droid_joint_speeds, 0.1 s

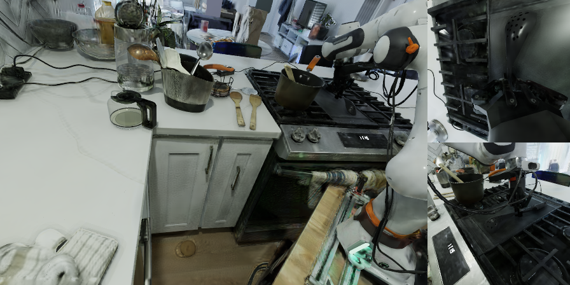R joints -40 37 -21 -78 -8 110 -13, 333 -626 46, -33 -14 -93, 62 72 -32, 12. Camera 225 620 447, 43 -65 -63, -74 -65 16

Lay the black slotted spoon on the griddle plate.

[0.01, 0.02, 0.00, 0.03, -0.02, -0.03, 0.00, 1.00]
